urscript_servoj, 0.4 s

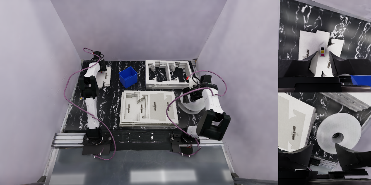R joints -17 76 58 -53 -19 -35, 264 -350 126, 39 20 -90, 39 -92 -4, 88. L joints 3 141 123 -33 -8 -9, 597 359 54, 61 18 -78, 28 -96 0, 42. Camera -191 35 956, 52 -2 -85, 0 -100 2
servoj([-0.2957, 1.3315, 1.0132, -0.9292, -0.3249, -0.6195]) # right
rq_move(1) # right
servoj([0.0479, 2.4668, 2.1500, -0.5754, -0.1482, -0.1537]) # left
rq_move(134) # left

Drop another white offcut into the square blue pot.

servoj([-0.2892, 1.3187, 1.0555, -0.9847, -0.2931, -0.6351]) # right
rq_move(0) # right
servoj([0.0518, 2.4689, 2.1142, -0.5419, -0.1503, -0.1461]) # left
rq_move(133) # left
